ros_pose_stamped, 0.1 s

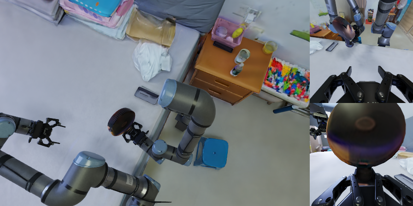R 328 -37 132, 98 -17 -10, -17 -99 0, 50. L 562 193 261, -70 -24 -67, -32 95 0, 88. Camera 71 23 1341, 14 -22 -97, -86 -52 0
right_pose: {position: {x: 0.3279, y: -0.0367, z: 0.1320}, orientation: {x: 0.739, y: -0.063, z: 0.668, w: 0.058}}
right_gripper: {position: 0.0497}
left_pose: {position: {x: 0.5615, y: 0.1932, z: 0.2612}, orientation: {x: 0.148, y: -0.902, z: 0.066, w: 0.400}}
left_gripper: {position: 0.0876}

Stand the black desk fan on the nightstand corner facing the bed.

right_pose: {position: {x: 0.3279, y: -0.0365, z: 0.1383}, orientation: {x: 0.739, y: -0.063, z: 0.668, w: 0.058}}
right_gripper: {position: 0.0094}
left_pose: {position: {x: 0.5614, y: 0.1931, z: 0.2614}, orientation: {x: 0.148, y: -0.902, z: 0.066, w: 0.400}}
